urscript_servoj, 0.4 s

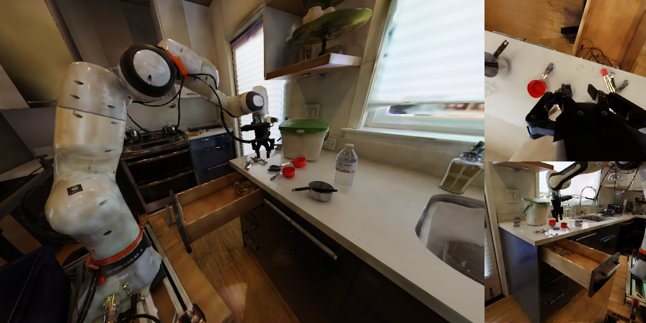R joints 2 24 -7 -91 -6 107 -3, 635 -75 92, -16 -16 -97, -2 99 -16, 60. Camera 73 -478 380, 64 65 -41, 68 -73 -9
servoj([0.0374, 0.4216, -0.1156, -1.5809, -0.1117, 1.8745, -0.0437])
rq_move(79)

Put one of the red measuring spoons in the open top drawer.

servoj([0.1040, 0.4746, -0.0965, -1.5260, 0.0417, 1.9976, 0.3724])
rq_move(80)
